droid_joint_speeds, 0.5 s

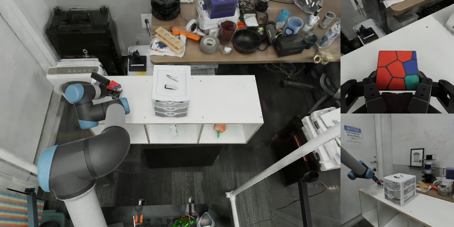R joints -164 -43 85 -161 -119 40, 762 228 51, 53 -35 -77, -54 -84 1, 55. Camera 89 -74 1116, 45 1 -89, 0 -100 -1

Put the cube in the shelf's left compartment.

[0.00, 0.00, 0.00, 0.00, 0.00, 0.00, 0.82]
